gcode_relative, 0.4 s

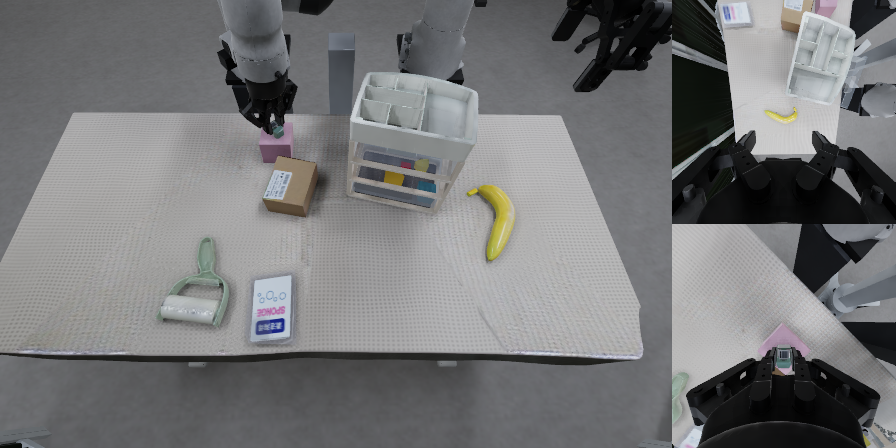R 305 -165 103, -7 -5 -100, -67 75 1, 22. L 485 258 395, 0 0 -100, -100 3 0, 85. Camera 841 -27 659, -45 0 -89, 0 100 0

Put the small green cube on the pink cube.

T1 G91 G1 X-0.7 Y0.4 Z-0.8 A0.0 B0.0 C0.0 S0.2
